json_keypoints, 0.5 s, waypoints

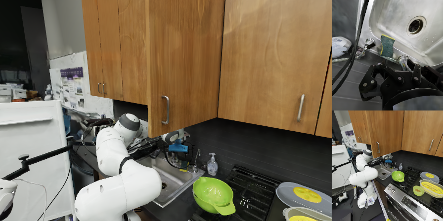R 584 525 104, 26 20 -94, -71 70 -5, 80. Camera -97 -447 722, 48 85 -20, 87 -49 0
{"arm": {"points": [552.5, 501.0, 217.1, 619.6, 490.3, 106.2, 548.2, 560.2, 101.4]}}

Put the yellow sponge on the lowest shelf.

{"arm": {"points": [576.4, 501.4, 168.7, 643.1, 490.2, 57.7, 572.7, 560.7, 53.0]}}
